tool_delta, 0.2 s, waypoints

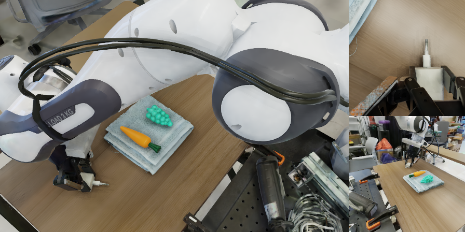R -209 761 351, 31 93 -21, -14 -17 -98, 40. Camera 780, 0 81 58, 100 0 0

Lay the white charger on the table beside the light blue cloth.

R496497497503499502460
